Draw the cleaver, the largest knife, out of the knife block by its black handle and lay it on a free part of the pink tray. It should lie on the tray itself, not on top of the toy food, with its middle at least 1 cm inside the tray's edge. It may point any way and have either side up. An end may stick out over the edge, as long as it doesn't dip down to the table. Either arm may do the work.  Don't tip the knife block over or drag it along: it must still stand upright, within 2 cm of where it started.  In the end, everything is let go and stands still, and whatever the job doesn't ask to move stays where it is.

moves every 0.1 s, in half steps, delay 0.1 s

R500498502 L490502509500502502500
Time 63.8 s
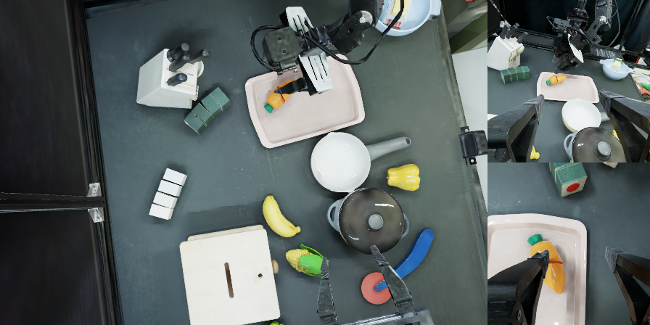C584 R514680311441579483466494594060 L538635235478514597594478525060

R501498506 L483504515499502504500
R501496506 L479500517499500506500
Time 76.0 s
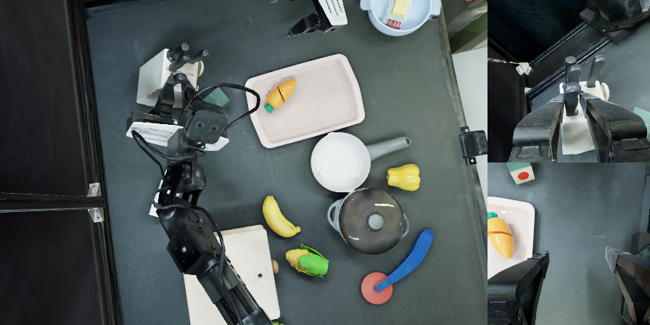C584 R518669334441579483465494594060 L476651303496526596586549490015

L503496496500500502487
L503496496500500500487
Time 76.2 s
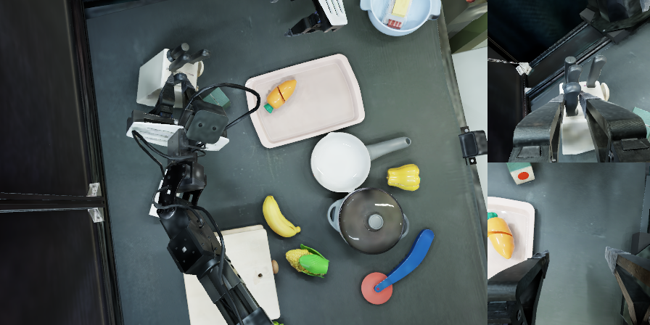C584 R518669334441579483465494594060 L476651303496526596586550490015

L503498496
L503496496
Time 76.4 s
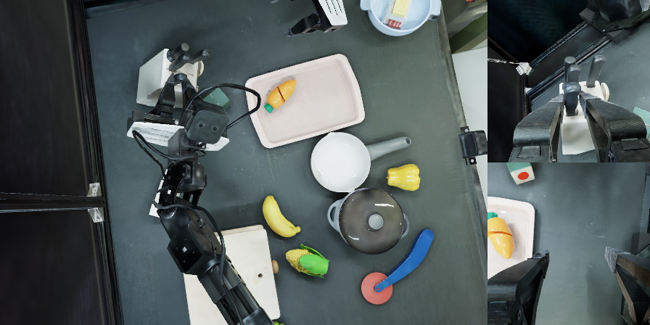C584 R518669334441579483465494594060 L476651303496526596586550490015

L502496498
hold
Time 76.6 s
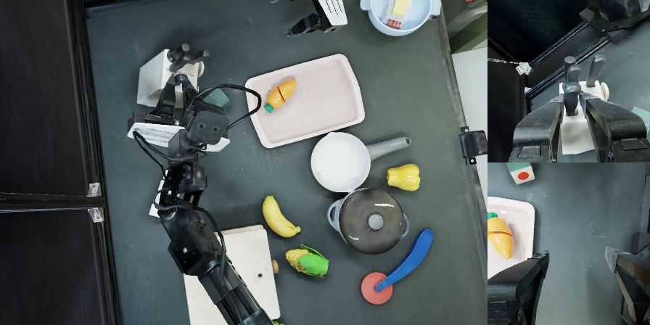C584 R518669334441579483465494594060 L476651303496526596586550490015

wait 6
L506486499
L514474498
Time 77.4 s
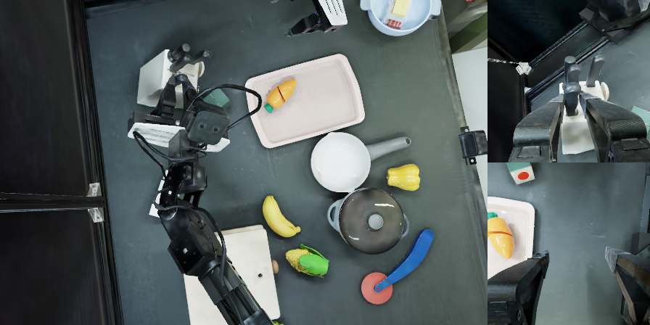C584 R518669334441579483465494594060 L476651303496527596586550490015

L523454496
L531438497
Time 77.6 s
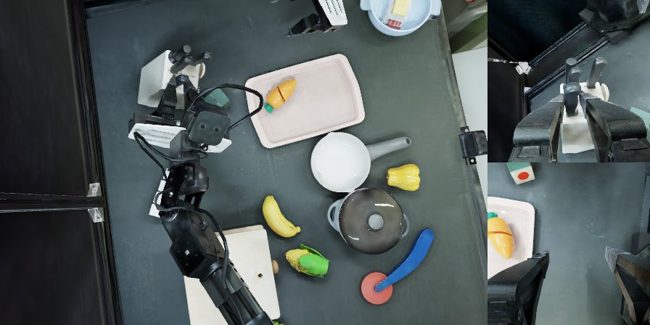C584 R518669334441579483465494594060 L477650302496527596587549490015

L533430497
L533430497
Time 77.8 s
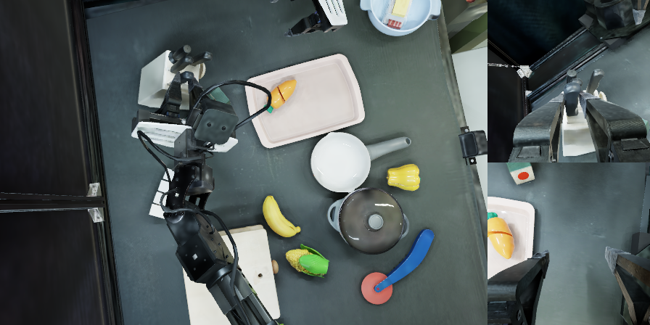C584 R518669334441579483465494594060 L480644302496527596587549490015

L533432495
L533434495
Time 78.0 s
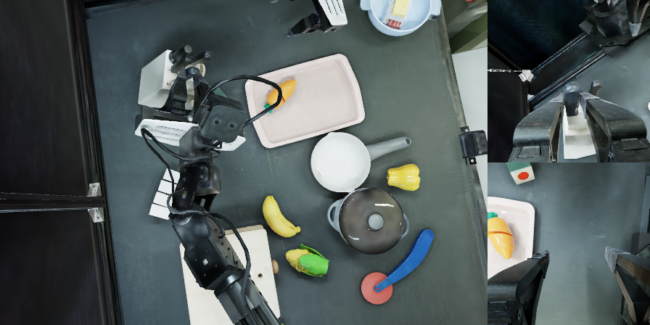C584 R518669334441579483465494594060 L483639302496527596587549490015

L533432495
L533434495
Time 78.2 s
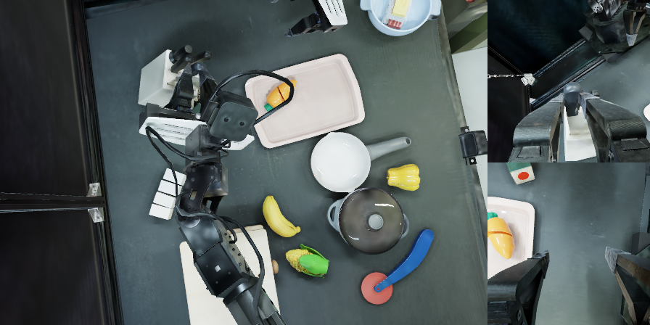C584 R518669334441579483465494594060 L486633301496527596587549490015

L531434497504496501490
L531434497507492497490
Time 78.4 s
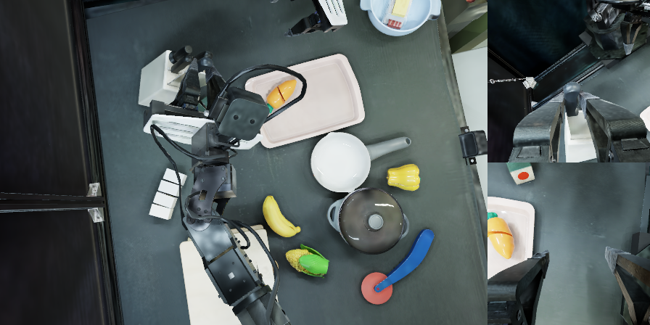C584 R518669334441579483465494594060 L489627301496526596587549491015

L529444497511482486490
L527452494512472476490
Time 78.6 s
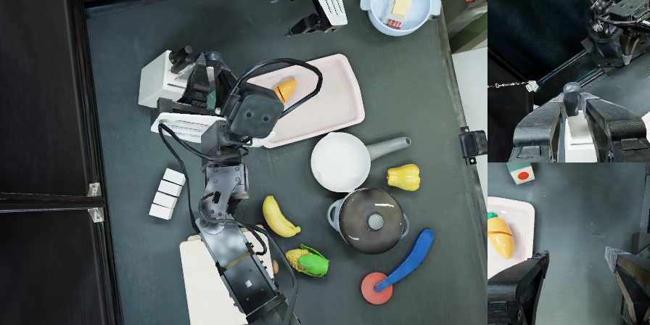C584 R518669334441579483465494594060 L492621300494524597588547494015

L530474491509468469490
L537486488506468466490
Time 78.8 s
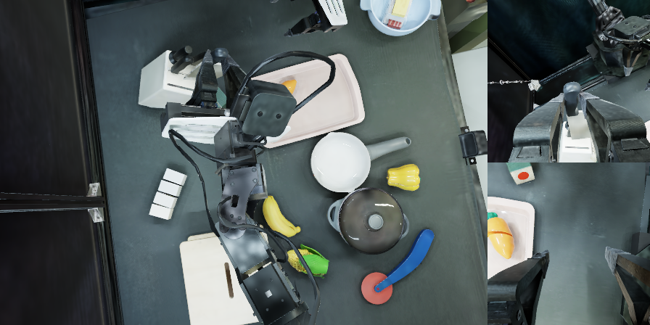C584 R518669334441579483465494594060 L494617300487521597592540504015

L535508486502470464490
L531524487498470463490
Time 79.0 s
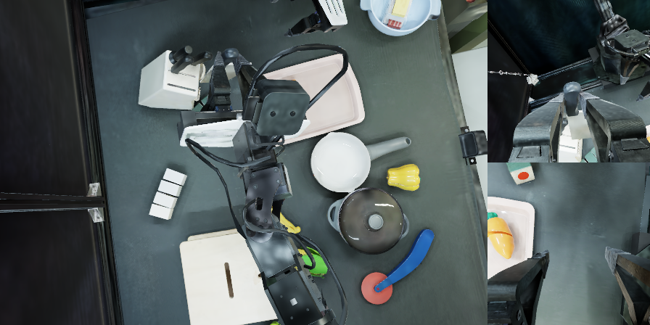C584 R518669334441579483465494594060 L498616298480521596595530513015

L524538488496470463490
L524542490494470464490
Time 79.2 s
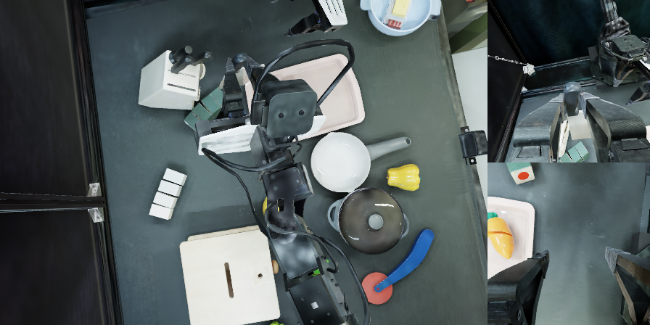C584 R518669334441579483465494594060 L501618297475524594596518521015

L522544489493470466490
L522546489491470466490
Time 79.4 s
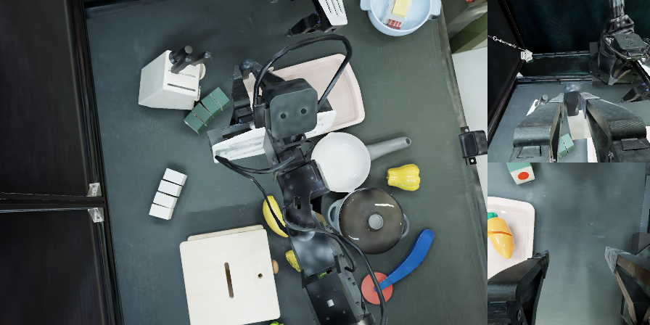C584 R518669334441579483465494594060 L503621296469528591595507530014

L522546491489470466490
L520548491489470466490
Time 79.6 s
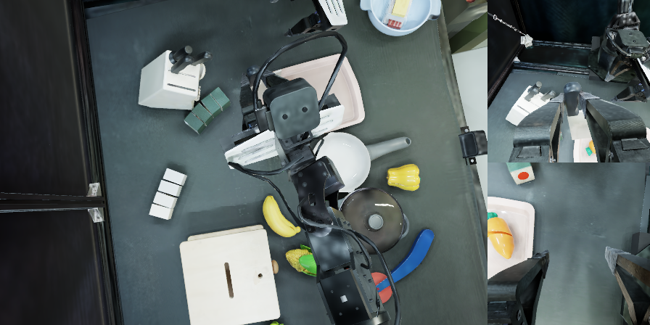C584 R518669334441579483465494594060 L505625295464534587592497539014

L520548491489470466490
L517546495489470468490
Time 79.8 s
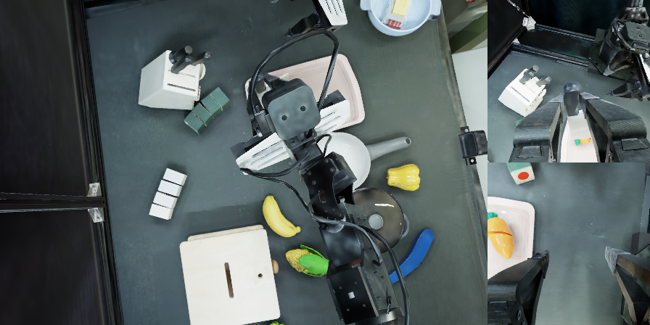C584 R518669334441579483465494594060 L507629294461541582587488548014

L517548497487472467490
L518550501487472467490
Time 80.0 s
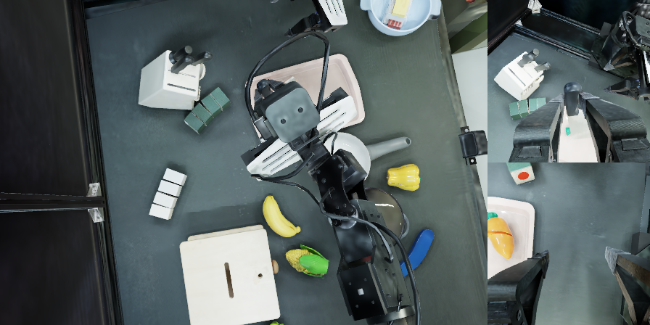C584 R518669334441579483465494594060 L509631292458547578581480556014

L516556503485472467490
L514558502483472469490
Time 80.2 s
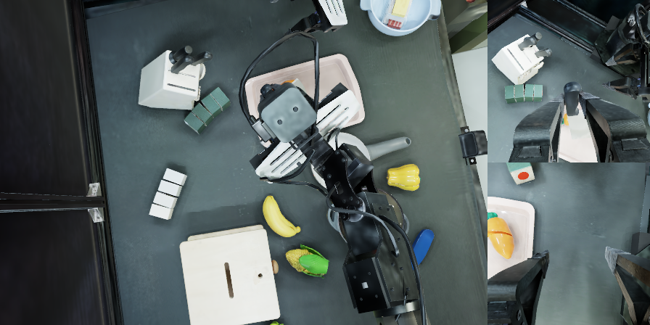C584 R518669334441579483465494594060 L511635291457554572573473563014

L516558503483472469490
L516558503483474467490
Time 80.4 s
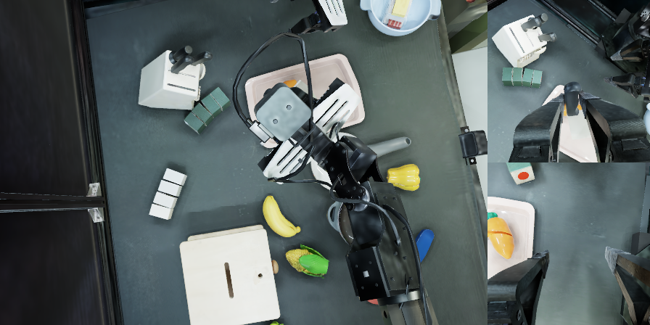C584 R518669334441579483465494594060 L512638291457561566563469571014

L516556503483474467490
L514556502483474467490
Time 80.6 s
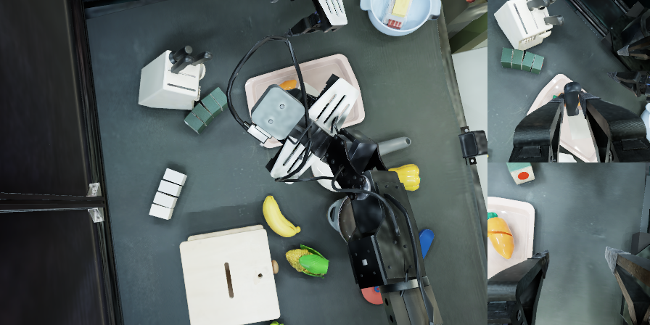C584 R518669334441579483465494594060 L514642290459569560553465577014

L514556502481474468490
L516556503481476468490
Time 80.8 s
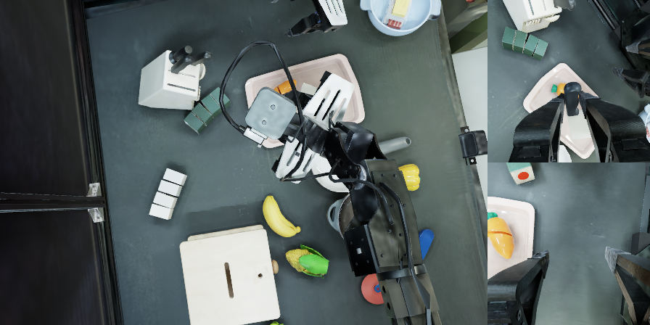C584 R518669334441579483465494594060 L516646290462575553542463583014

L514556500481476468490
L512554500481476466490
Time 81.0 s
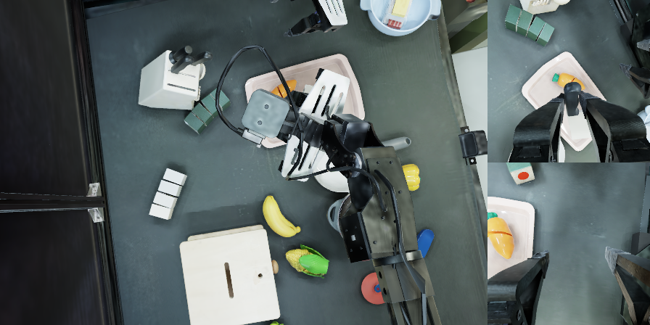C584 R518669334441579483465494594060 L518650289466582547532463587014

L506554499481474466490
L500554500479474466490
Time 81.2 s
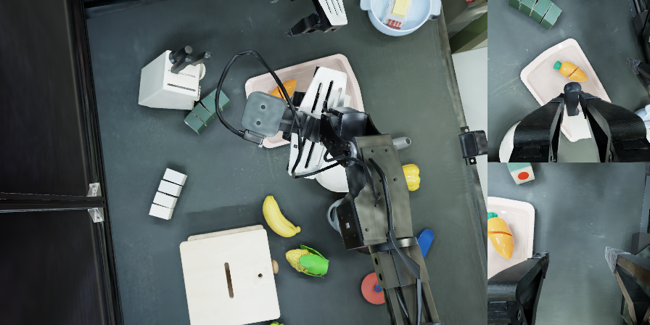C584 R518669334441579483465494594060 L521653289472587540522465591014

L496556497479476466490
L494554497479476466490
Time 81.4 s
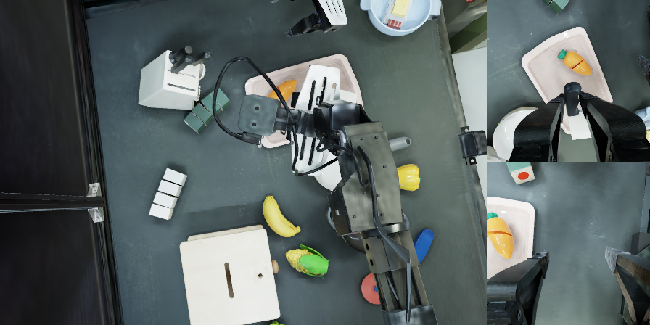C584 R518669334441579483465494594060 L523657289480592534511468594014

L496554497479476466490
L496554497478478464490
